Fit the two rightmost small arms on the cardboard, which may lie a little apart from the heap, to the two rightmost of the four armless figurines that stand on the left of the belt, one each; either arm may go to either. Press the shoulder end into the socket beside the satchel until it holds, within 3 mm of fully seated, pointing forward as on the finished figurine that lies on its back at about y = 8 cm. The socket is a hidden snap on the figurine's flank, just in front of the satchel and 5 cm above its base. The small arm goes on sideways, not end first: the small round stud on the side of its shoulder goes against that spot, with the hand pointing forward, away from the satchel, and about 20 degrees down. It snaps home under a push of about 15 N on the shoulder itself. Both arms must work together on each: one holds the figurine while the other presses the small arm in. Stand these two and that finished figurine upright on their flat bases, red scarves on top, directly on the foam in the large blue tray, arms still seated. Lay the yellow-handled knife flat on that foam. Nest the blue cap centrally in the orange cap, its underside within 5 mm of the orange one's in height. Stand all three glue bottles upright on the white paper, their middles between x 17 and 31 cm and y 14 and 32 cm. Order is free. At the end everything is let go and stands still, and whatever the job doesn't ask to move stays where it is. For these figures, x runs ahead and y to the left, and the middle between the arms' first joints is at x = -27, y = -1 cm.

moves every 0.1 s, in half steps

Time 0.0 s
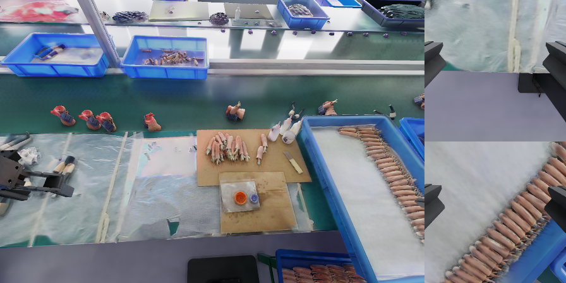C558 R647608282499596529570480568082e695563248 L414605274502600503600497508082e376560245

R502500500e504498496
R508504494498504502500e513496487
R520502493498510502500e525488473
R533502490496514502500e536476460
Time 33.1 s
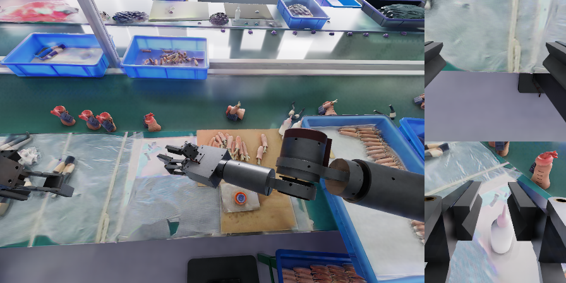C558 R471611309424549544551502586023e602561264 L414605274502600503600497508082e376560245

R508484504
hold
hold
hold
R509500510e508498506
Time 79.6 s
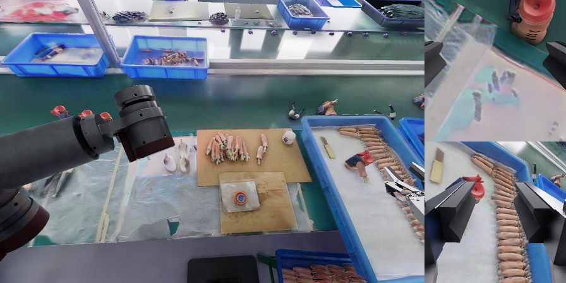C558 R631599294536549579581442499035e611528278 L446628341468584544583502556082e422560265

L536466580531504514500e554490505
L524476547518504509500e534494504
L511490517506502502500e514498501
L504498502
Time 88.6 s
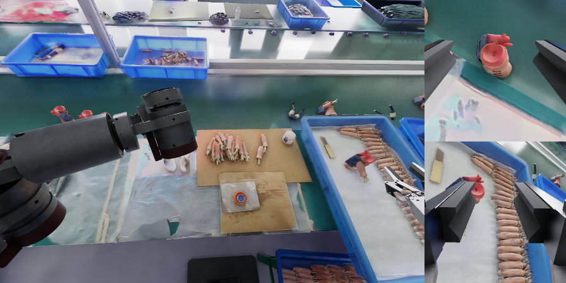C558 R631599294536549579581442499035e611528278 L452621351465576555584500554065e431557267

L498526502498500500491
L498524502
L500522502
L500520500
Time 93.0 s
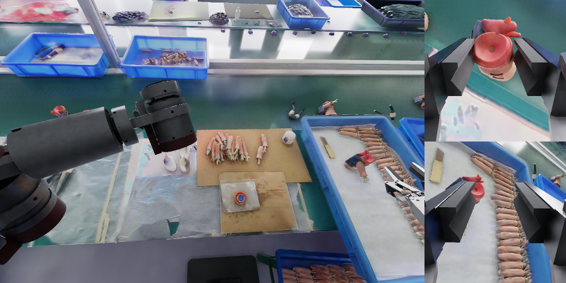C558 R631599294536549579581442499035e611528278 L451618353465576554584500554035e431556267

L498500500
hold
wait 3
L498500504500504500490e492500502
L493500514500510500490e476496503
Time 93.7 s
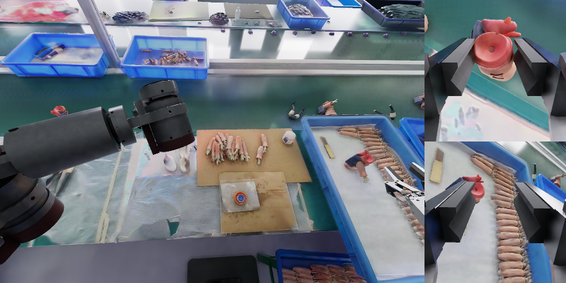C558 R631599294536549579581442499035e611528278 L451619353466576555585500552035e428555267

L483500527500518500490e454492504
L472500535500526502490e432488503
L460502534500532502490e414486498
L454504530500538502490e396480491
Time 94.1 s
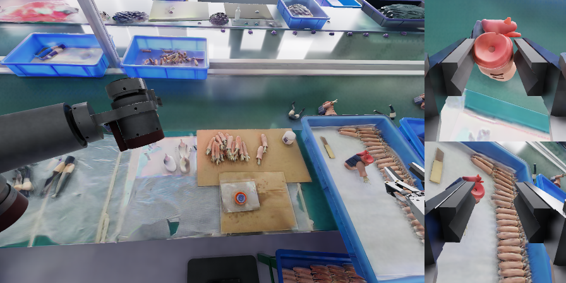C558 R631599294536549579581442499035e611528278 L446619360479576561595501531035e414553267

L447508517498542504490e389476482
L444510499498544506490e383470470
L443512481498544504490e380466458
L444514459496544502490e383464446
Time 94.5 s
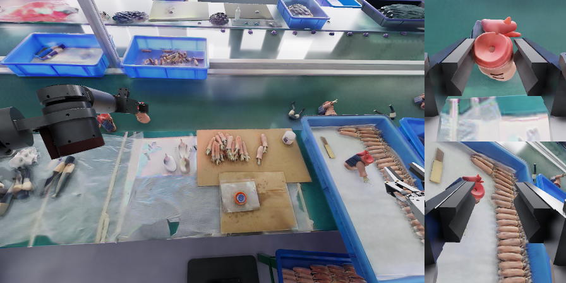C558 R631599294536549579581442499035e611528278 L438622358499578563600505495035e390547260

L447512443496542500490e389462436
L453510430496538498490e399460429
L462504422498532494490e414462426
L470498422498526492490e426464424
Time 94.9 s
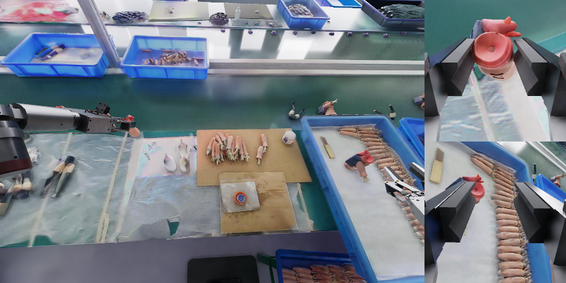C558 R631599294536549579581442499035e611528278 L432624342519579559594502466035e371539246

L476496427498522492490e441470431
L483492437500516492490e455474440
L490492453502510494490e468480454
L493494474502506496490e483488473
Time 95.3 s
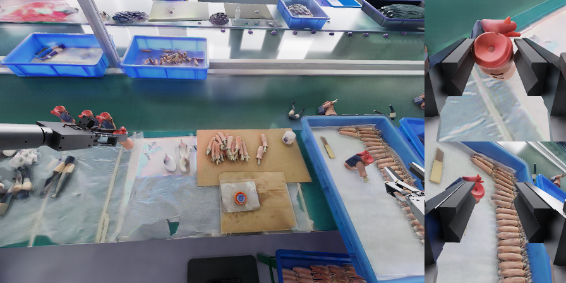C558 R631599294536549579581442499035e611528278 L430623330530577556589498455035e362534235

L494496492e493496490
hold
hold
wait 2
L500512500
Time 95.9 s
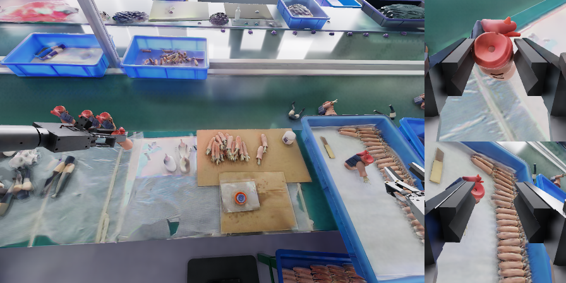C558 R631599294536549579581442499035e611528278 L429623330531577556589498454035e361534234

L500524500
L502530498
L502530498
L500524498
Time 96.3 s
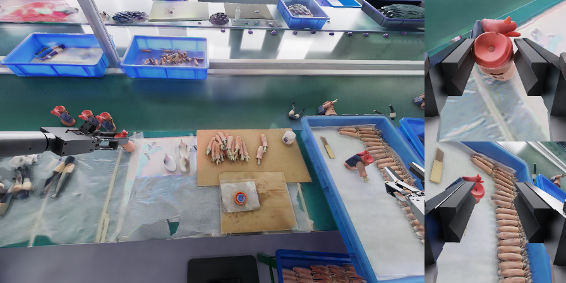C558 R631599294536549579581442499035e611528278 L429628330531577556589498454035e362536235

L500516498
L500510498
L500506498498500502532
L500502498498500502532
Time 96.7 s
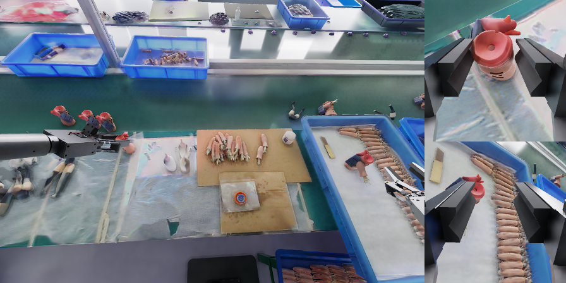C558 R631599294536549579581442499035e611528278 L429630330530577556589498454048e362536235

L502500500500500500527
L500500500500500500509
hold
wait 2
L495472488
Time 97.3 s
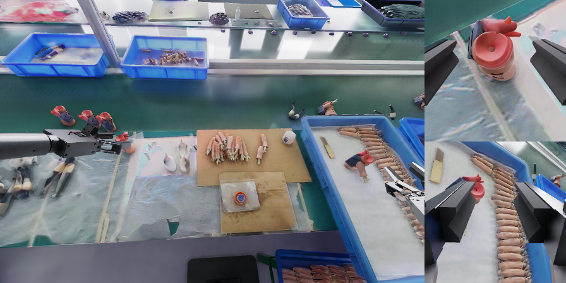C558 R631599294536549579581442499035e611528278 L429629329531578555589498454065e362536235

L487442475
L483420481502498500491
L485410487502498498491
L492444496500498498494
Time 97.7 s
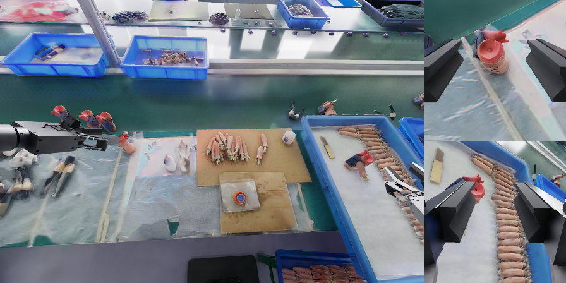C558 R631599294536549579581442499035e611528278 L427615325531577555589498454057e358530229

L496482502
hold
hold
hold
L508508498502488500500
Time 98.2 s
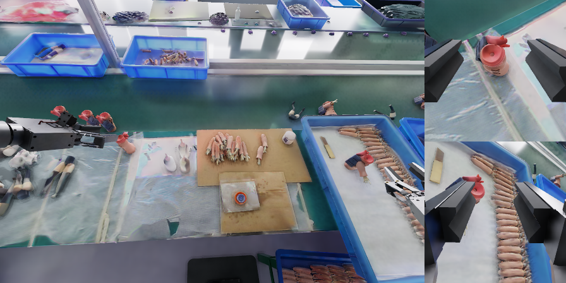C558 R631599294536549579581442499035e611528278 L427613325529577557590497457057e358530229

L514516497504476502500
L516520495506482506500
L514516495506478504500
L510514497506468502500
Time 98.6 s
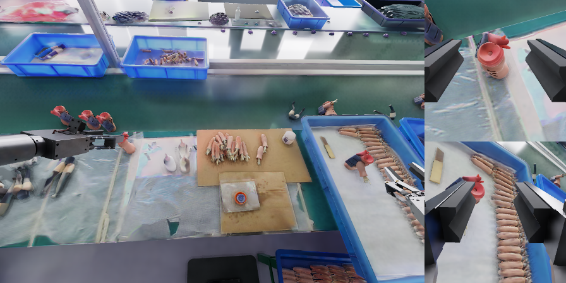C558 R631599294536549579581442499035e611528278 L428616325515575564597499478057e362535235

L510512498508468504500
L514512497506468504500
L514512495506466504500
L516510497506468502500e569568556
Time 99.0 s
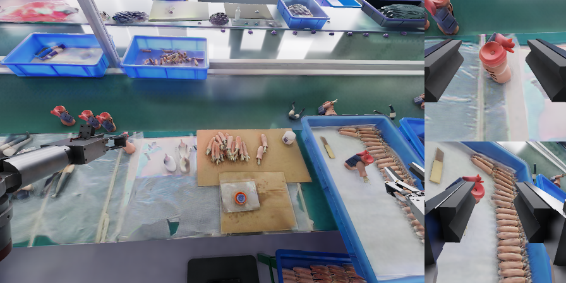C558 R631599294536549579581442499035e611528278 L429617325495571570600502505057e373545246

L518512497506468502500e578568550
L516518493506466502500
L516508495504482502500
L514506497502484500500
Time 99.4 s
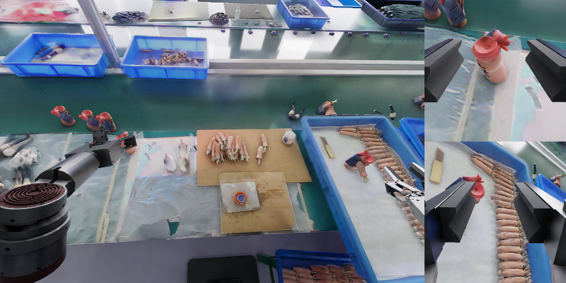C558 R631599294536549579581442499035e611528278 L431619324480569570597502525057e386555255

L506506498504476500500
L512506499504480502500
L510506498504482502500
L508504498504480500500e554528511
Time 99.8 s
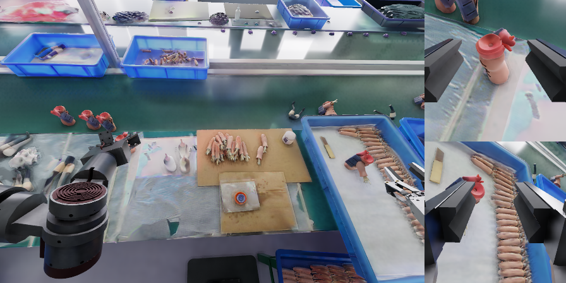C558 R631599294536549579581442499035e611528278 L432620324468566568591502542057e397559259

L508504498502482500500e552524509
L508508496502484500500
L508506498502486502500
L508504498502486502500
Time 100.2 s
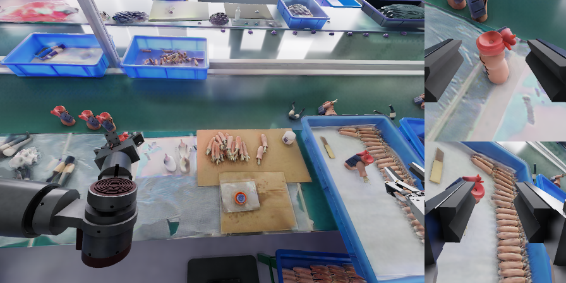C558 R631599294536549579581442499035e611528278 L433622324459564564585502553057e406563261

L506502498502486500500
L506502498502488500500
L506504498502486500500
L504502498502492500500
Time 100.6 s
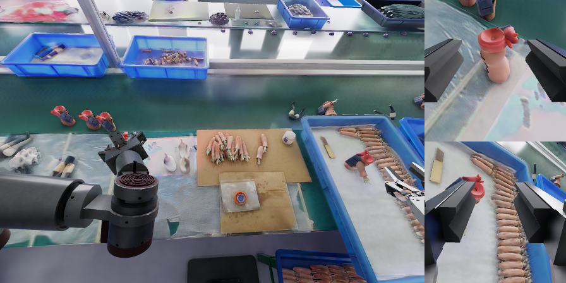C558 R631599294536549579581442499035e611528278 L433622324452563561579501561057e413564262

L506502500502492500500
L502504500502486500500
L506504498502486500500
L506502498502486502500
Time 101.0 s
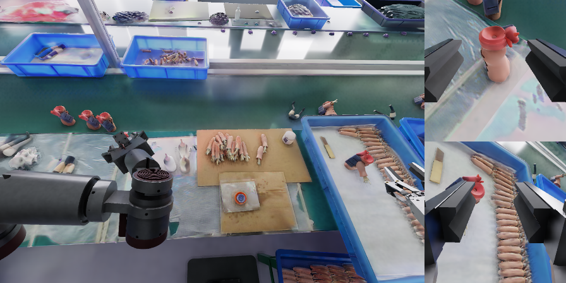C558 R631599294536549579581442499035e611528278 L433623323446562557573501568057e419565262

L506502498502486502500
L506502500502492500500
L504500500
hold
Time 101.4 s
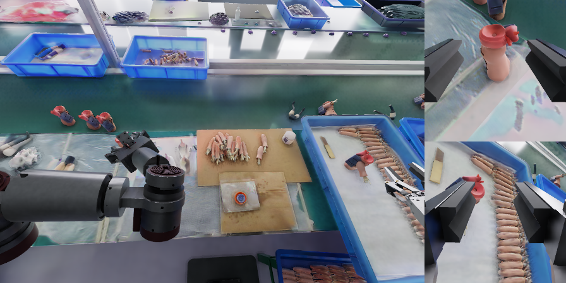C558 R631599294536549579581442499035e611528278 L434623323443561555570500572057e422565262

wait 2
L496512502500502500500
L492522504502506500500
L488526503502506500500
L486528503502506502500
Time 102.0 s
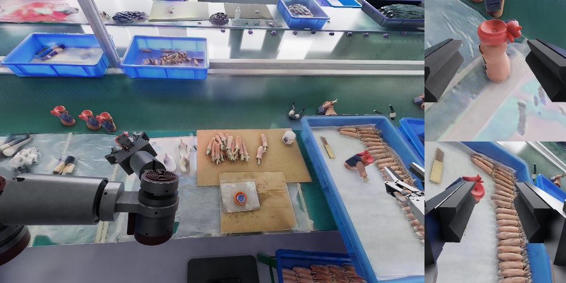C558 R631599294536549579581442499035e611528278 L433627324445560558572499569057e420567261

L488528505502506502500
L490522503
L488518507
L485520513
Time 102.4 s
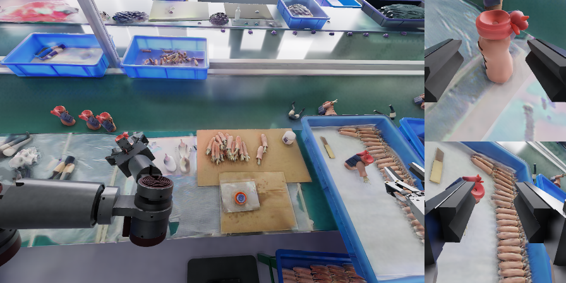C558 R631599294536549579581442499035e611528278 L431632326446560559574499568057e418568260

L485520513
L490514509
L494508506
L496506504
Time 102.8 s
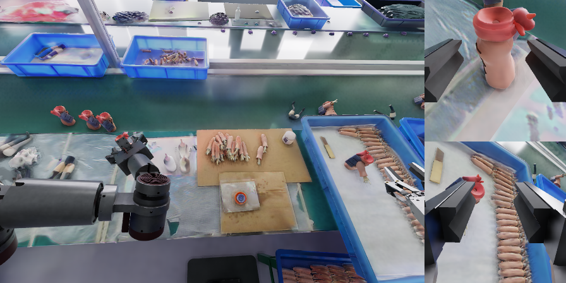C558 R631599294536549579581442499035e611528278 L429634328446560559573499568057e417568260

L498504502500502500460
L498502500500502500460
L498500498500500500460
L500500498500500500470
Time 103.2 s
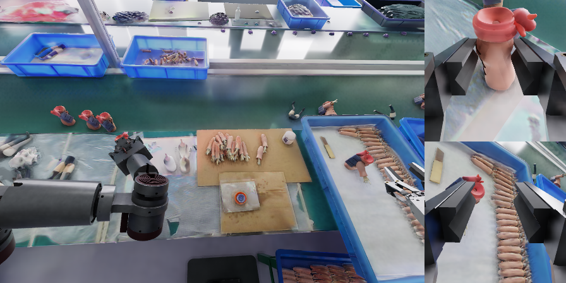C558 R631599294536549579581442499035e611528278 L428634328446560560574499568031e416568260

L500502500500500500470
L500502500500500502470
L509476488
L519450479
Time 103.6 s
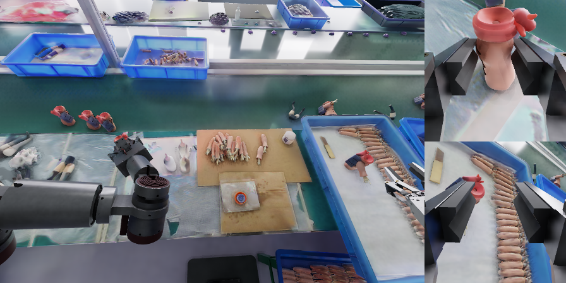C558 R631599294536549579581442499035e611528278 L429632326446559559574500568031e416568260

L523440477
L523440479
L515466489
L506492498
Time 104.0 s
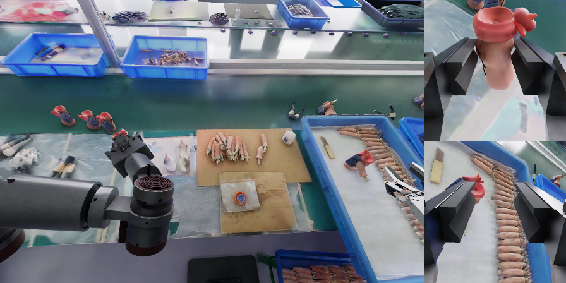C558 R631599294536549579581442499035e611528278 L433622323446559560574499567031e418566261

hold
hold
R494506498498500502500e500500500
R472522493496502508500e498506500
R441542485491506516500e496514498
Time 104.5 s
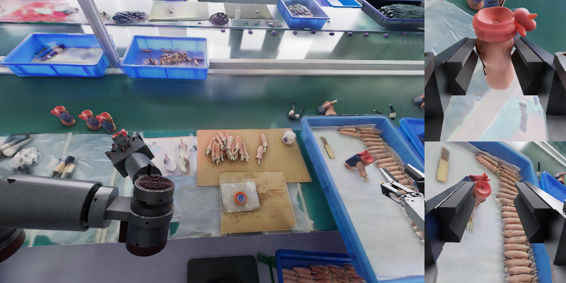C558 R627602293536552578583444499035e611529278 L433622323446559560574499567031e418566261

R411556478485508521500e494520496
R383564474483508527500e492524496
R359562477482510533500e490530494
R341554484480512535500e490532492
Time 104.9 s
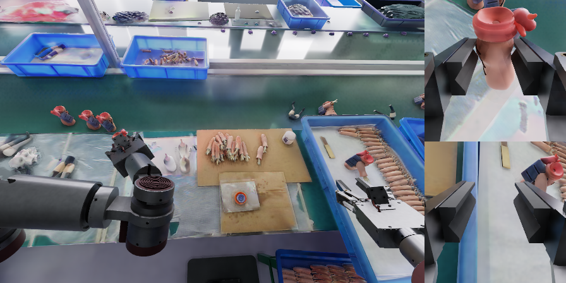C558 R599615288527568568593463500035e609534277 L433622323446559560574499567031e418566261

R330540498480514537500e490532492
R329524514480514539500e491534490
R338510532482516537500e489534489
R361502553484520531500e487534487
